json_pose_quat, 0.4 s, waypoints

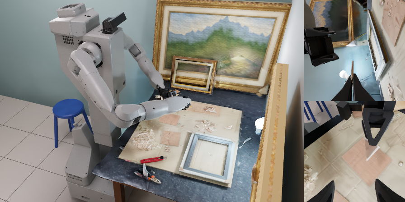R 485 61 175, -53 51 -68, 70 71 -1, 54. L 445 155 131, 54 -84 -2, 11 9 -99, 2. Camera 894 -1448 1301, -28 77 -56, 94 34 0
{"right": {"position": [0.485, 0.061, 0.175], "rotation": [0.371, -0.348, -0.848, -0.147], "gripper": 0.054}, "left": {"position": [0.445, 0.155, 0.131], "rotation": [0.243, -0.150, 0.697, -0.658], "gripper": 0.002}}

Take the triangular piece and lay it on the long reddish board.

{"right": {"position": [0.496, 0.053, 0.187], "rotation": [0.363, -0.353, -0.849, -0.150], "gripper": 0.055}, "left": {"position": [0.451, 0.168, 0.130], "rotation": [0.240, -0.153, 0.695, -0.661], "gripper": 0.000}}
